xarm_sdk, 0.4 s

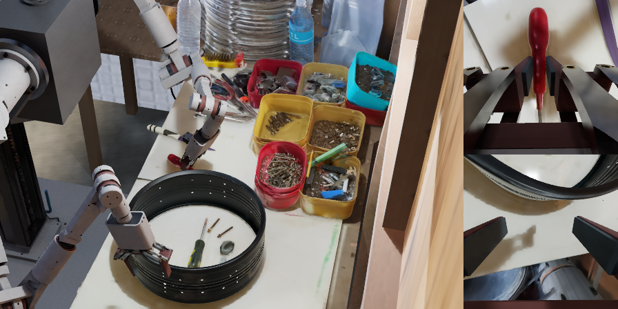R 389 -400 144, 26 1 -97, 97 -1 26, 78. L 326 93 21, -38 19 -90, 43 90 0, 16. Camera 833 -1424 1559, -17 71 -68, 97 24 0
right.set_servo_cartesian([389.2, -400.4, 143.8, 164.8, -0.6, 89.3])
right.set_gripper_position(845)
left.set_servo_cartesian([325.8, 92.5, 21.2, 179.7, -25.3, 154.4])
left.set_gripper_position(178)

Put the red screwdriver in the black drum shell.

right.set_servo_cartesian([389.5, -400.6, 144.1, 164.8, -0.6, 89.2])
left.set_servo_cartesian([324.7, 92.1, 30.5, 179.8, -25.3, 154.5])
left.set_gripper_position(0)
